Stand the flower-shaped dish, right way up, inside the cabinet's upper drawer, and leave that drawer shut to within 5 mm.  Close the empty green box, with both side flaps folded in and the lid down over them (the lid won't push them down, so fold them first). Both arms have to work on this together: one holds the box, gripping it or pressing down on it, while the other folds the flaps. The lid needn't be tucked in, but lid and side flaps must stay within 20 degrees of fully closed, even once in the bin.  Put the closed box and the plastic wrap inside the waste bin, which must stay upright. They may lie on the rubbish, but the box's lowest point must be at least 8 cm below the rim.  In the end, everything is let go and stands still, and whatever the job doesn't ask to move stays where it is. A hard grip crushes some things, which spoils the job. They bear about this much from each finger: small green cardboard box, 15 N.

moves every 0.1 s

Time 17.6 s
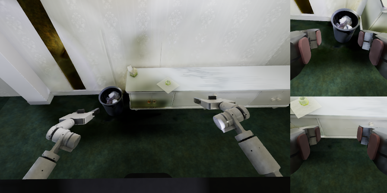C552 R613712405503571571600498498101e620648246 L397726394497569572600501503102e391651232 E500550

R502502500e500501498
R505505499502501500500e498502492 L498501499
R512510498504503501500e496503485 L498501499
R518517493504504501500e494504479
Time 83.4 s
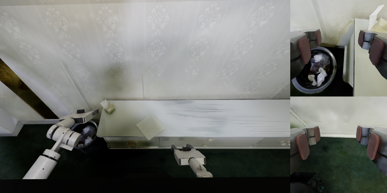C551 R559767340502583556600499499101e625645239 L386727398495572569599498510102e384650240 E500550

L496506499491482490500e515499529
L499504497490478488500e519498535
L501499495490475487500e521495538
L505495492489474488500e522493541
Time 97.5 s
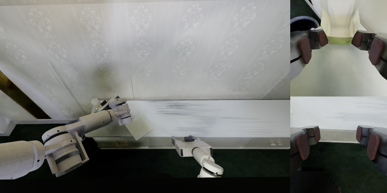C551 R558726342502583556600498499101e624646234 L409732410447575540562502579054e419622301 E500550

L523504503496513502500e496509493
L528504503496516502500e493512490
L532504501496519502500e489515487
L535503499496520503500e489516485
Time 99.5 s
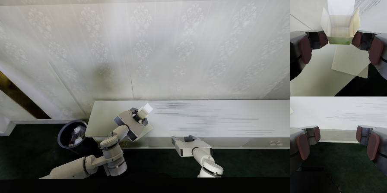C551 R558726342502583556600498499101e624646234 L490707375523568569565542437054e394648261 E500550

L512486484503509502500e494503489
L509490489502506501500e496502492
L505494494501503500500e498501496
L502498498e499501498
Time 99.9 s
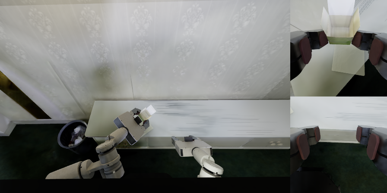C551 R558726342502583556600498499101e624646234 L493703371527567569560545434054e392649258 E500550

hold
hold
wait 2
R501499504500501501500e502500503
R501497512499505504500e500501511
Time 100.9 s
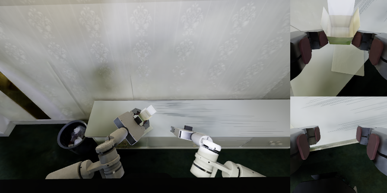C551 R556720356499586551596515476101e621645251 L493703371528567569560545433054e392649258 E500550

R481465545495518516500e486491558
R474456543494517517500e484486560
R467448538494516518500e484481560
R463442532494514518500e485477557
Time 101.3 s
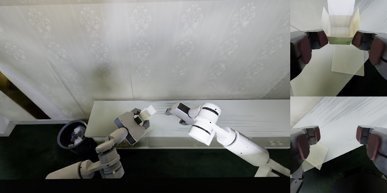C551 R545702372488590543579535450101e615639275 L493703371528567569560545433054e392649258 E500550

R461438526494511516500e485473554
R461440517493508515500e485472548
R464443511494506513500e487472541
R470450505495504510500e490475533
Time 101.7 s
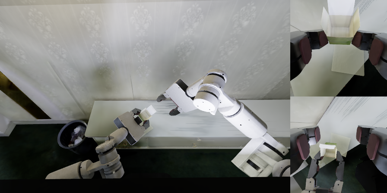C551 R529678377474590535564543437101e609628294 L493703371528567569560545433054e392649258 E500550

R477463501496502507500e492480524
R487478501498501504500e495488514
R496491501e498496505
R500498501
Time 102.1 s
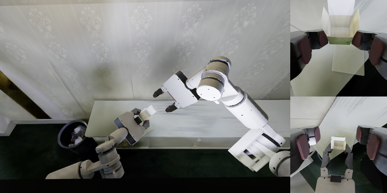C551 R524670377470589533561545435101e607624299 L493703371528567569560545433054e392649258 E500550

hold
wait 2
R477521493e487507493
R434555476e464519478
R425560466e458520474
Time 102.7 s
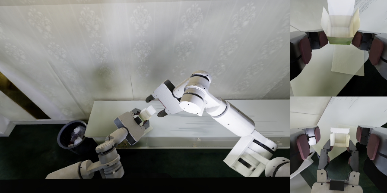C551 R507684372470589533560545434101e600627295 L493703371528567569560545433054e392649257 E500550

R461530478e477509487
R493507494
hold
hold
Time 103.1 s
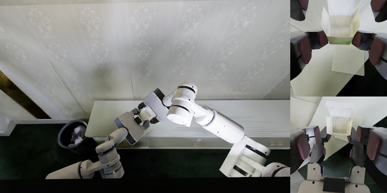C551 R500688368469589532561545435101e595630291 L493703371528567569560545433054e392649258 E500550

hold
R502505503500501500500
R503509507
R504509506500501500500
R502509505
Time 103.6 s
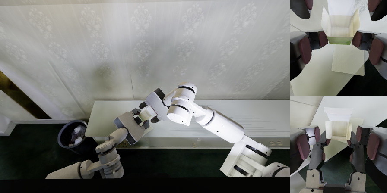C551 R502691370470589533560545434101e596630291 L493703371528567569560545433054e392649258 E500550

R500511504499501500500e505496505
R498510504e505495507
R499509505
R499505502
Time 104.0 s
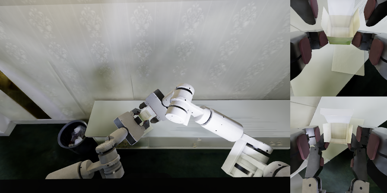C551 R501695372470590533559544433101e597629293 L493703371528567569560545433054e392649258 E500550

hold
R500500500500500500493
R500500500500500500493
R500500500501500500487
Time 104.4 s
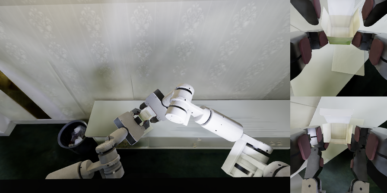C551 R501695372470590533559544433085e597629293 L493703371528567569560545433054e392649258 E500550

R500500500500500500493
R500500500500500500487
R500500500501500500487
R500501499500500500487
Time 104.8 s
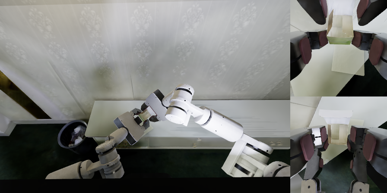C551 R502695372470590533559544433052e597629292 L493703371528567569560545433054e392649258 E500550

R500501500500500500487
R500500500500500500487
R500500500500500500487
R500500500500500500496
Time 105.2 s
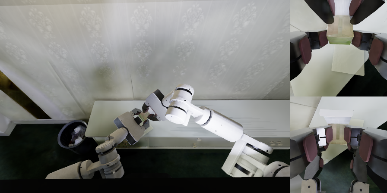C551 R501695372470590533559545433026e597629292 L493703371528567569560545433054e392649258 E500550

R500500500500500500487
R500500500500500500508
hold
R500500500500500500506
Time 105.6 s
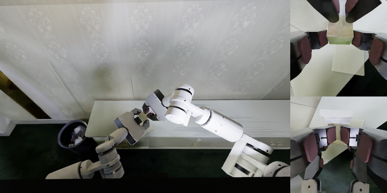C551 R501695372470590533559545433018e597629292 L493703371528567569560545433054e392649258 E500550

hold
hold
hold
hold
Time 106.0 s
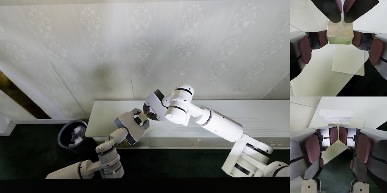C551 R501695372470590533559545433017e597629292 L493703371528567569560545433054e392649258 E500550

hold
R499503501
R498505502
R498505502
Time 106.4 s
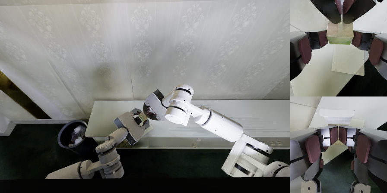C551 R501696373470589533559545433017e597629292 L493703371528567569560545433054e392649258 E500550

R498506502e503497505
R499506502e504496505
R499506502
R500504501
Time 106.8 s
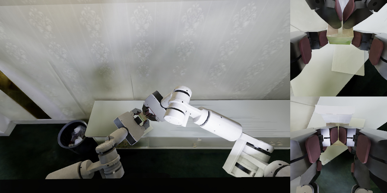C551 R500698373470590533559545433017e598628293 L493703371528567569560545433054e392649258 E500550

R500501500
R502495498
R504490496
R503488496
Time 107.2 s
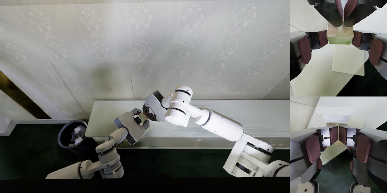C551 R501697372470590533560544433017e598628293 L493703371528567569560545433054e392649258 E500550

R504488497
R504488496
R504489496e505495506
R504488496e506495507
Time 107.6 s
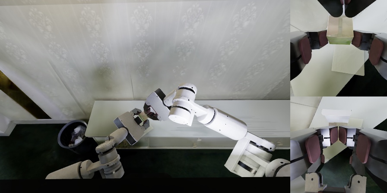C551 R503691370470589533559545433017e600627295 L493703371528567569560545433054e392649258 E500550

R505487497
R504488496
R503489496
R504488496
